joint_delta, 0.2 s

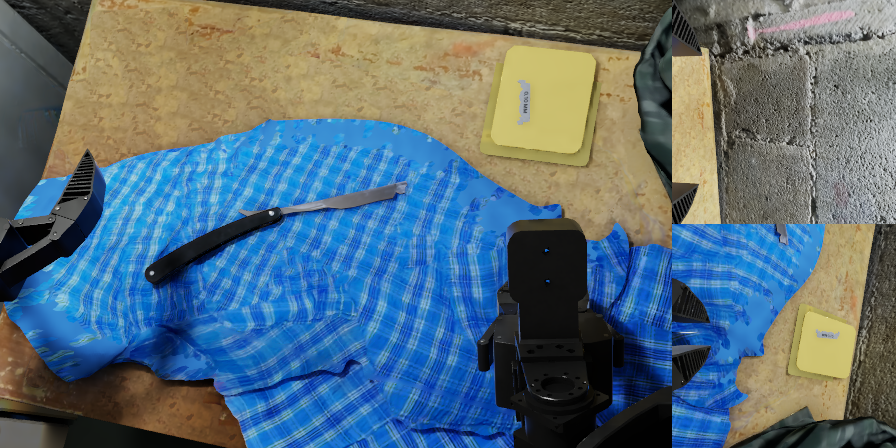R joints 17 -29 8 -139 -60 70 -40, 329 -168 60, 56 14 -81, 24 -97 0, 19. L joints 46 11 6 -146 11 23 -2, 364 233 190, 95 -12 -29, -13 -99 0, 94. Camera 178 -173 848, 21 23 -95, 22 -96 -18

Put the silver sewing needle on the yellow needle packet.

R521485514502525471518499
